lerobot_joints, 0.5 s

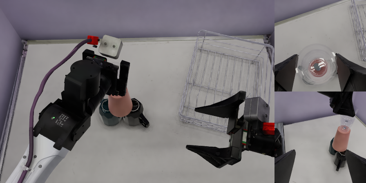R joints 23 51 61 -10 -48 0, 197 -80 405, 31 95 0, 95 -31 0, 88. L joints -29 81 85 -25 -8 -2, 387 110 351, 87 -34 -36, -37 -93 0, 63. Camera 34 55 929, 44 -1 -90, -3 -100 -1
{"right_j1.pos": 23.4, "right_j2.pos": 50.9, "right_j3.pos": 61.2, "right_j4.pos": -10.3, "right_j5.pos": -48.5, "right_j6.pos": 0.0, "right_grip.pos": 99, "left_j1.pos": -29.3, "left_j2.pos": 81.3, "left_j3.pos": 85.4, "left_j4.pos": -25.4, "left_j5.pos": -7.6, "left_j6.pos": -2.4, "left_grip.pos": 71}

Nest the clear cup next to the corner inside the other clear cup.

{"right_j1.pos": 23.4, "right_j2.pos": 50.9, "right_j3.pos": 61.2, "right_j4.pos": -10.3, "right_j5.pos": -48.5, "right_j6.pos": 0.0, "right_grip.pos": 100, "left_j1.pos": -29.3, "left_j2.pos": 81.1, "left_j3.pos": 84.5, "left_j4.pos": -24.8, "left_j5.pos": -7.6, "left_j6.pos": -2.4, "left_grip.pos": 25}
